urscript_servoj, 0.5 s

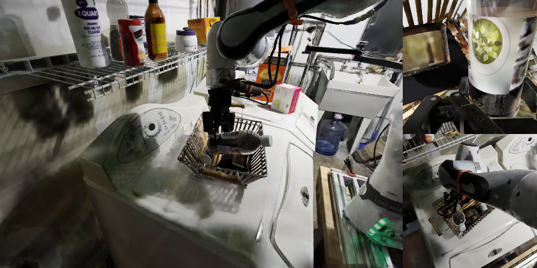R joints 7 5 -2 -121 24 112 8, 496 130 124, -22 38 -90, 29 90 31, 59. Camera 351 608 456, 34 -78 -52, -90 -42 5
servoj([0.1167, 0.0883, -0.0380, -2.1044, 0.4268, 1.9632, 0.1353])
rq_move(78)

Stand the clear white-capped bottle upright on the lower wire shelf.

servoj([0.1175, 0.0807, -0.0373, -2.1119, 0.4278, 1.9668, 0.1341])
rq_move(199)
